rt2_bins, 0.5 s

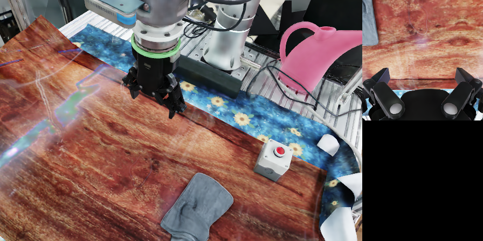R 497 -4 193, -1 1 -100, -1 -100 -1, 95. Camera 852 210 692, -57 -22 -79, -50 86 12

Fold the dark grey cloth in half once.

0 144 181 112 128 128 116 42
